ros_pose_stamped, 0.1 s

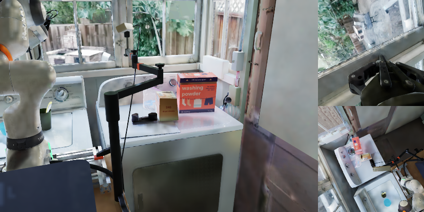R 914 31 435, 94 0 -35, -33 35 -88, 0. Camera -921 -194 565, 89 -30 -34, -32 -95 0
pose: {position: {x: 0.9140, y: 0.0307, z: 0.4347}, orientation: {x: -0.470, y: 0.674, z: -0.325, w: 0.468}}
gripper: {position: 0.0002}

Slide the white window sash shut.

pose: {position: {x: 0.9459, y: 0.0251, z: 0.4340}, orientation: {x: -0.463, y: 0.664, z: -0.332, w: 0.484}}
gripper: {position: 0.0000}
